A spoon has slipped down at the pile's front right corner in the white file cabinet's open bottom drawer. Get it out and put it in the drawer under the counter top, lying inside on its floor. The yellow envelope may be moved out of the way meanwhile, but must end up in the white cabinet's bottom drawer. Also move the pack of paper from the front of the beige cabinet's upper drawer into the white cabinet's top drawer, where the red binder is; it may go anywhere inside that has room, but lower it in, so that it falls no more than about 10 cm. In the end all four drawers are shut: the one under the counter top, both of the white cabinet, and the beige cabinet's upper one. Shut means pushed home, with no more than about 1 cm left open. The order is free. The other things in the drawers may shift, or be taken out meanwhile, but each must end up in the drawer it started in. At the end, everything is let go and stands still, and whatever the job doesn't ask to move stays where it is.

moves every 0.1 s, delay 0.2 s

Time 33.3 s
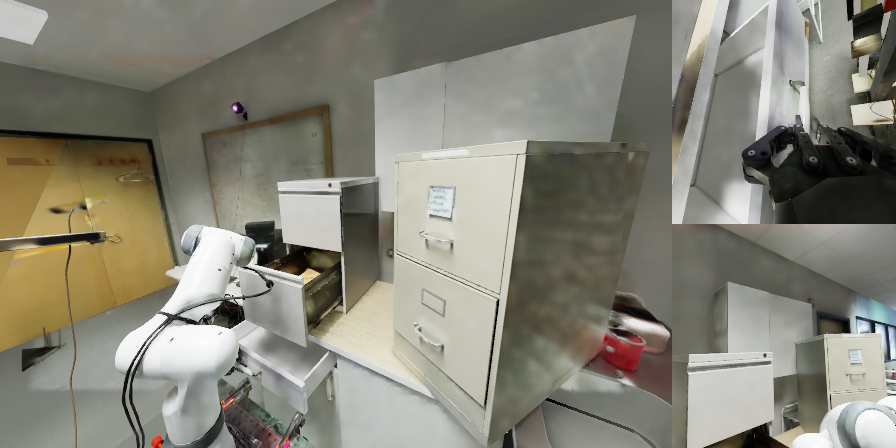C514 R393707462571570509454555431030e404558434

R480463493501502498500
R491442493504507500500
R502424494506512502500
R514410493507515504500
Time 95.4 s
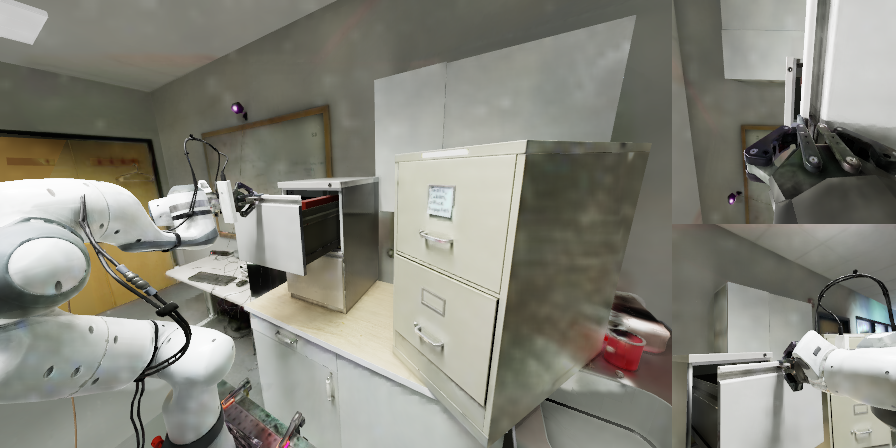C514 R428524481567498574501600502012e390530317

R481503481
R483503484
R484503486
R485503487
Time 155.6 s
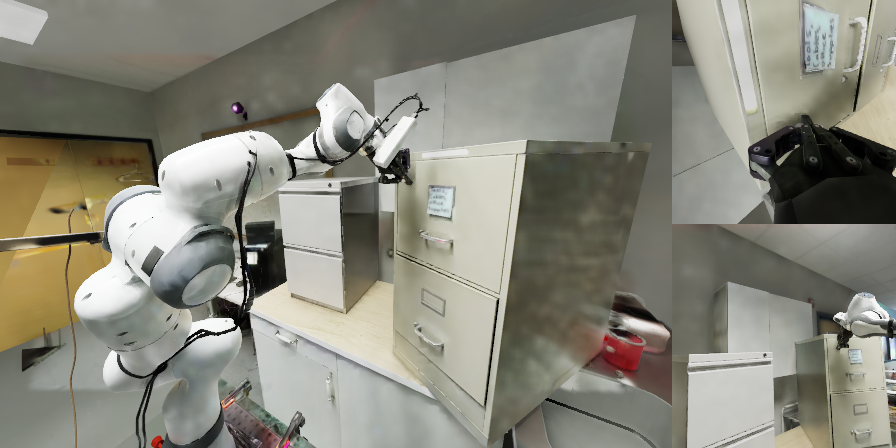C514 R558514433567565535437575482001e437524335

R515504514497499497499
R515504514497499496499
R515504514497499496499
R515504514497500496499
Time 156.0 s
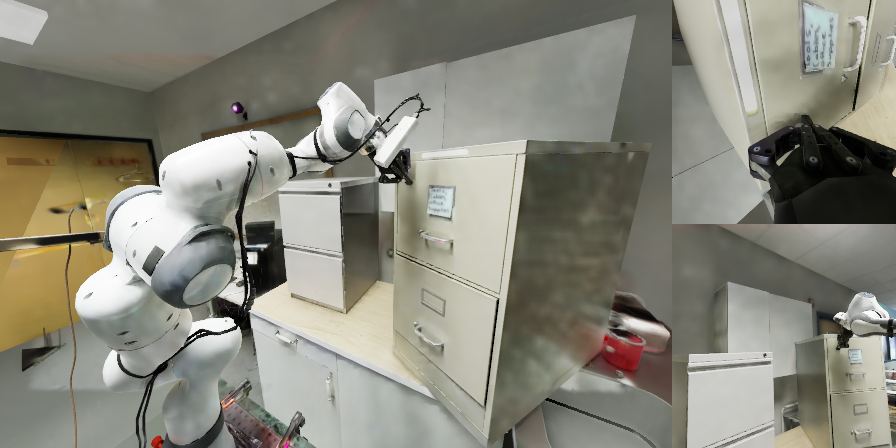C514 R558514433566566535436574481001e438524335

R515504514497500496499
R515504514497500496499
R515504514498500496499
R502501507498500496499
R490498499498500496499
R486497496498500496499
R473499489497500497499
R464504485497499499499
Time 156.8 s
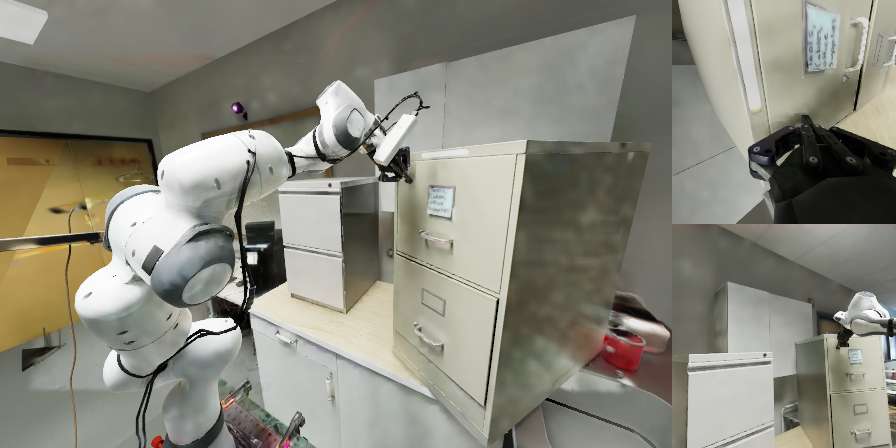C514 R557512433568565535437576481001e437524334

R465511486497499501499
R464512486497499502534
R466513487497500502534
R468513489497500502532
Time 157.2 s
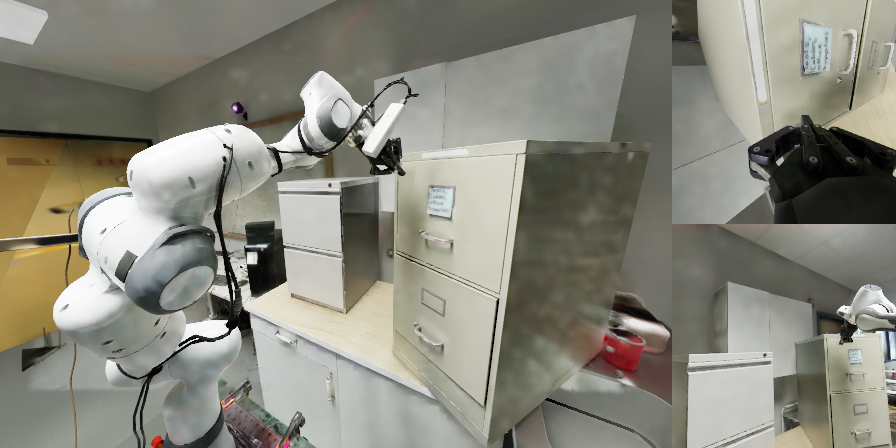C514 R550507429570562535440578481002e432524330

R475515493497500502522
R478515494497500502540
R481516495497501502540
R483516496497501502540
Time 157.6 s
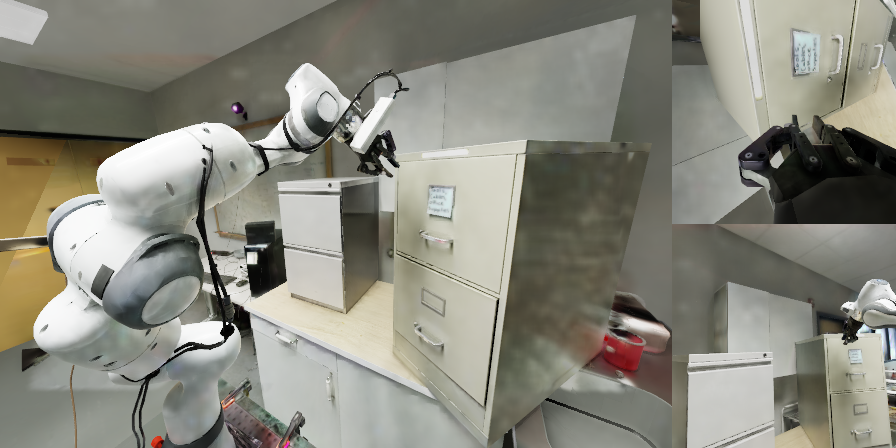C514 R543504425569562536440578481035e429526325

R484515497496501502540
R485515497496501502537
R485515497496501502528
R485515497496501501519
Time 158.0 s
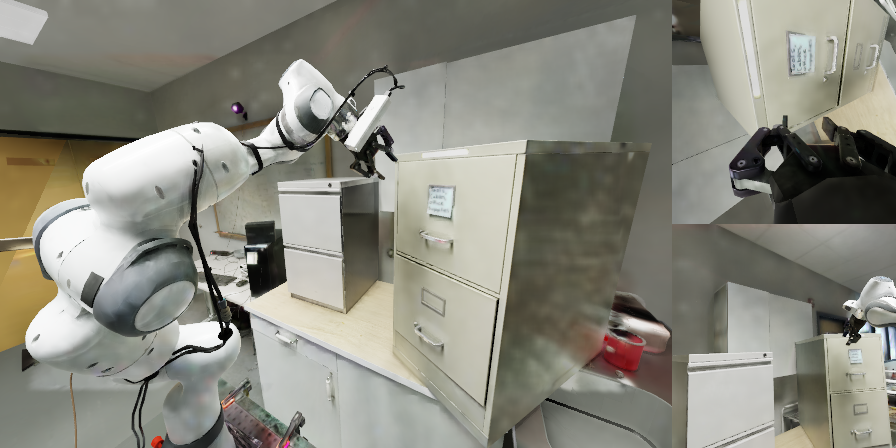C514 R540504423569562537440578481064e428527323

R486515498497501501509
R489517499497501501500
R492518500496501502500
R493519501496501502500
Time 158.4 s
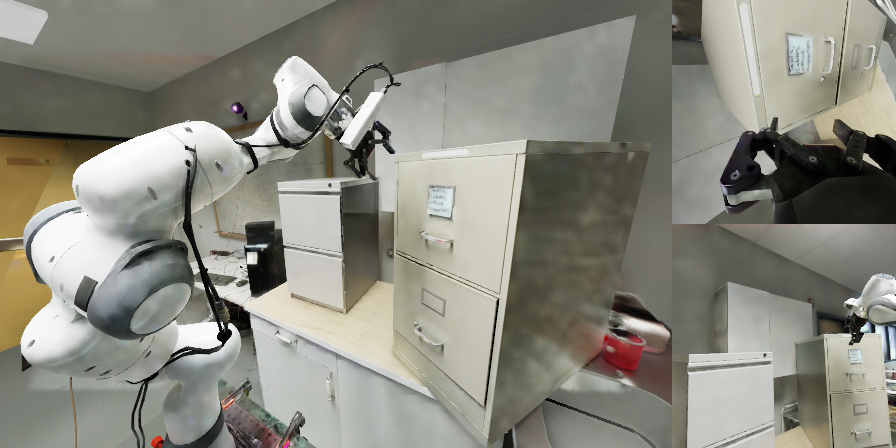C514 R537502422569562537440578481088e427527322

R494518501496501502500
R494518502496501502500
R495515502497501501500
R496510501
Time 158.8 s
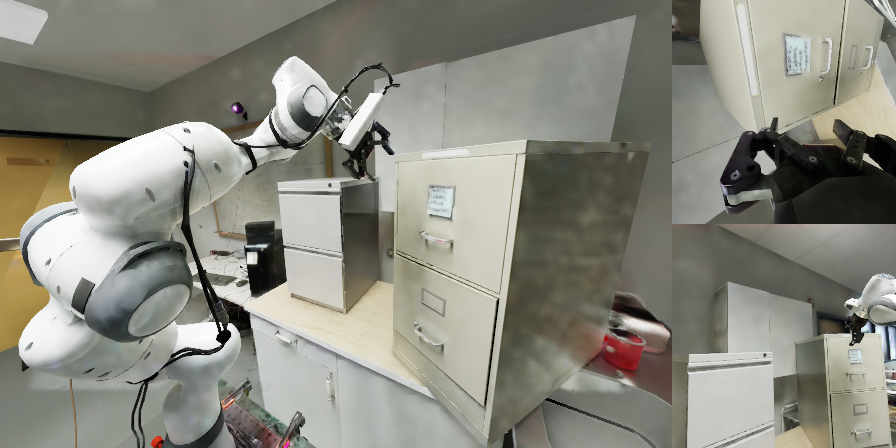C514 R536504422569564535439577480088e427527321

R498505500
R499501499
R500499498
R501499499
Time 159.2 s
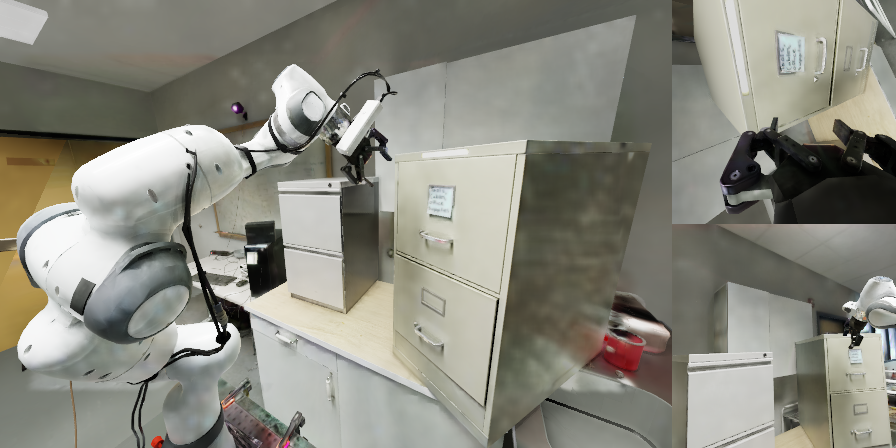C514 R535507423568565534439576479088e427528321

hold
hold
hold
hold
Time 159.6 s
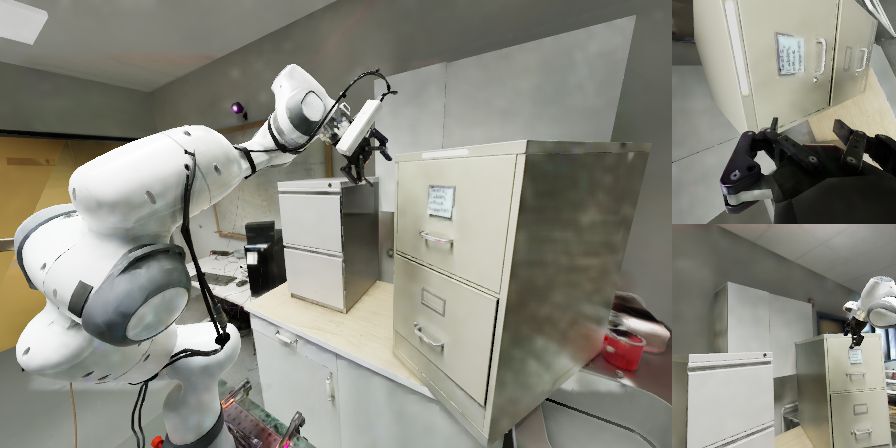C514 R535507422568564534439576479088e427528320

hold
hold
hold
hold
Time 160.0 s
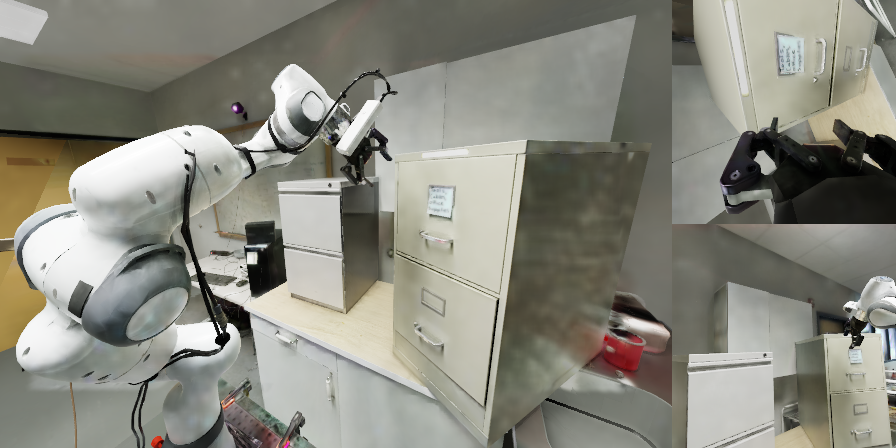C514 R535507422568564534439576479088e427528320

hold
hold
hold
hold
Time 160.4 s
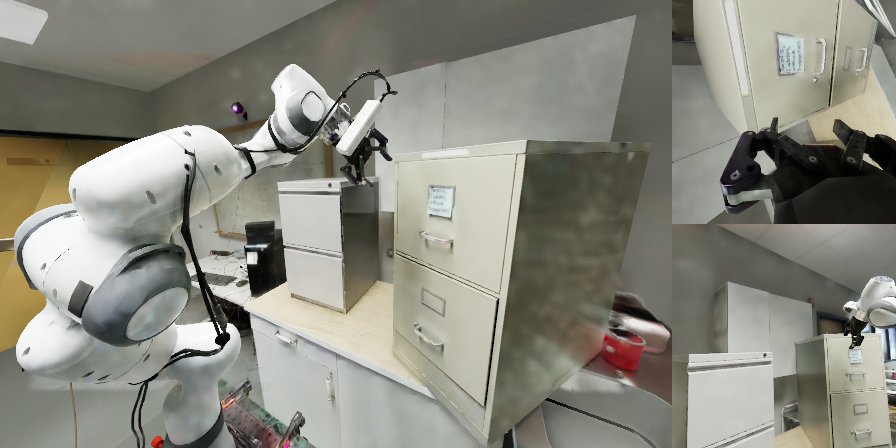C514 R535507422568564534439576479088e427528320

hold
hold
hold
hold
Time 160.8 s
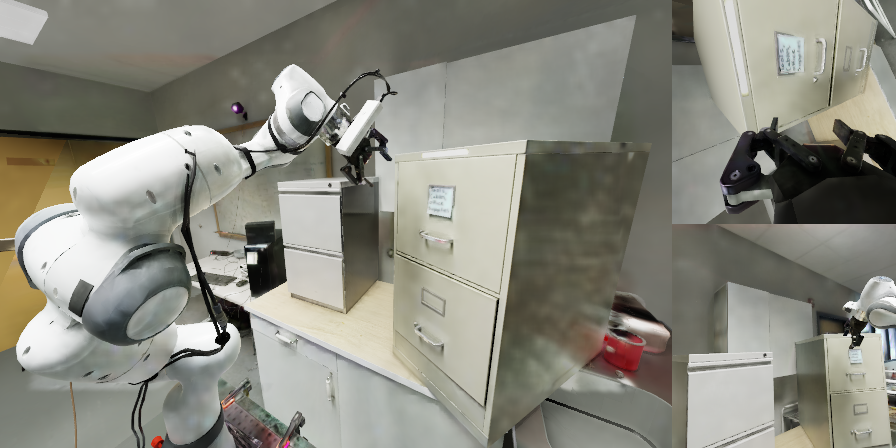C514 R535507423568565534439576479088e427528320

done
